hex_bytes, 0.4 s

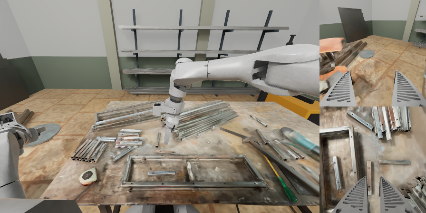R 38 477 529, -14 99 2, 11 0 99, 34. L -630 403 484, -60 44 67, 75 3 66, 119. Base. Camera 565, 0 46 89, 100 -1 0

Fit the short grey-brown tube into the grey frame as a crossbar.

7E78098497DD7FA7ECB7E800800800800800800023805800800
